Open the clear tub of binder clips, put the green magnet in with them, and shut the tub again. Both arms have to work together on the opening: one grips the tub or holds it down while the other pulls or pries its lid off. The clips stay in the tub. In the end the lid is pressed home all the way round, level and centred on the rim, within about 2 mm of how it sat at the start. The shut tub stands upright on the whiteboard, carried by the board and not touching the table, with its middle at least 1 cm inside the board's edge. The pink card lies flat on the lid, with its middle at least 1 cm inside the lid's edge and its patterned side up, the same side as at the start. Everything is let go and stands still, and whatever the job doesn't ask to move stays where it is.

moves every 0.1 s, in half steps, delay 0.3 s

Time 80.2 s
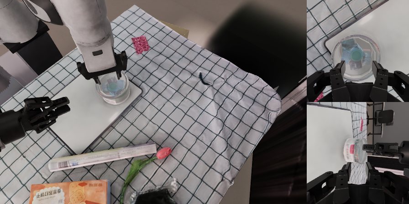C564 R437630316574533558526406521030e332509290 L464635340499600502405500470052e392494385

L524524491
L520530489
L518536488
L517540489
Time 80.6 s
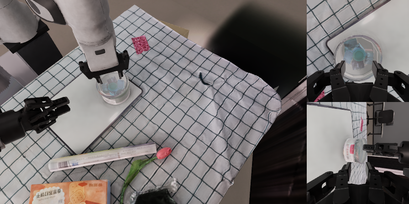C564 R437630316574533558526406521030e332509290 L465635340499600502405500470052e392495385

L512544490
L511546488
L511538488
L511536488
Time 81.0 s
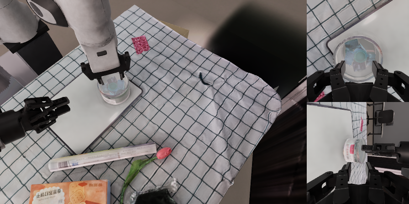C564 R437630316574533558526406521030e332509290 L466638341500600502405500470052e393495384

L511536488
L511536488
L511536488
L511536488
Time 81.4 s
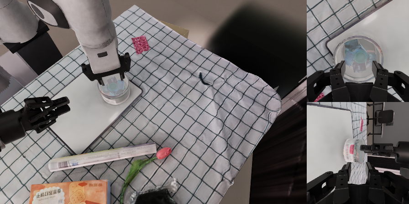C564 R437630316574533558526406521030e332509290 L466638340500600501405500470052e393495384

L511522488
L511506488
L511492488
L511476488
L515460506
L518446522
L527456553498502501506
L534470576498502501506
L535486590
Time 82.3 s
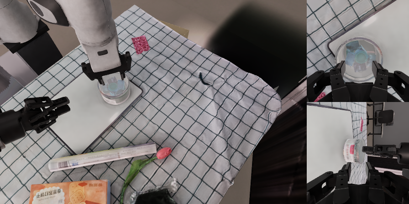C564 R437630316574533558526406521030e332509290 L467634340500600501405500470052e393495386

L533498597498504501505
L530504597498504501505
L527504594
L529502590497504500505
